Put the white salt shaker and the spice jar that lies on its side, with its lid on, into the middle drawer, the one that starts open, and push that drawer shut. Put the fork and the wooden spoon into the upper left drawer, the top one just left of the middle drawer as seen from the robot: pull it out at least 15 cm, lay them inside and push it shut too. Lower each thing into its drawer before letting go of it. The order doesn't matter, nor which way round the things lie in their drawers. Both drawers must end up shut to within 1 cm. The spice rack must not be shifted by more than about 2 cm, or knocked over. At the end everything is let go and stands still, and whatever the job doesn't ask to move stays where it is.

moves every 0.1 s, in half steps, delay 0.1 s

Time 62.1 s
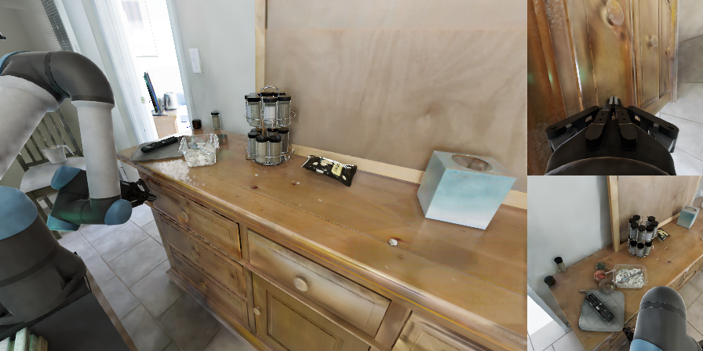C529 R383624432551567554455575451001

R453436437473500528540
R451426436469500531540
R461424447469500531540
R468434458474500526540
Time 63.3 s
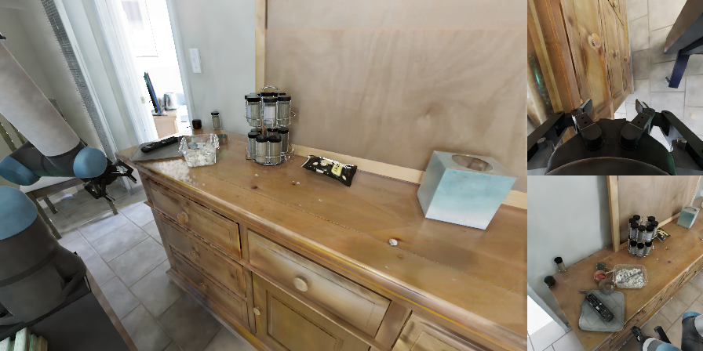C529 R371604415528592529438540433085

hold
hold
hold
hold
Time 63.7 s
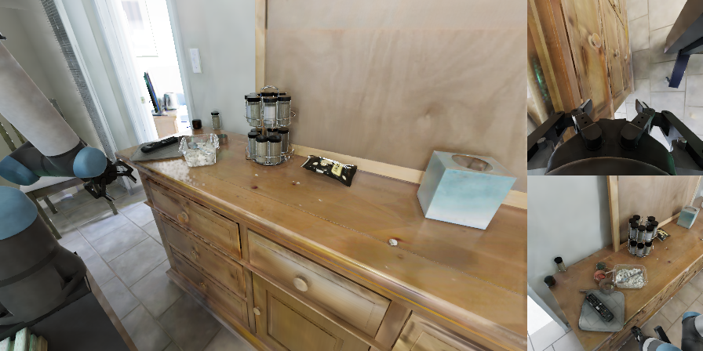C529 R371604415528592529438540433085

hold
hold
hold
hold
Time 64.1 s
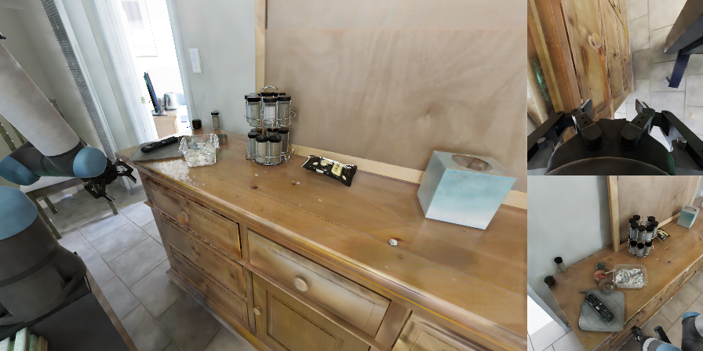C529 R371604415528592529438540433085

hold
hold
hold
hold
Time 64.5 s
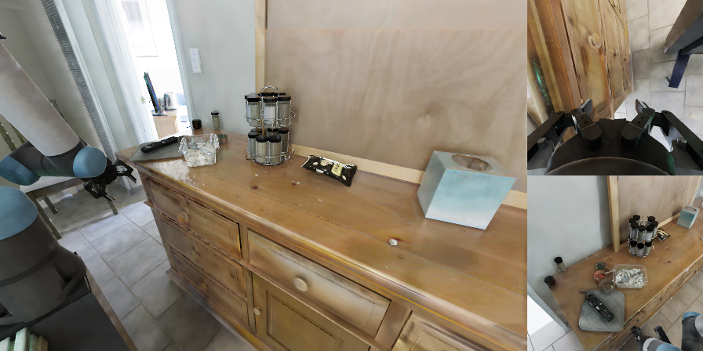C529 R371604415528592529438540433085

done
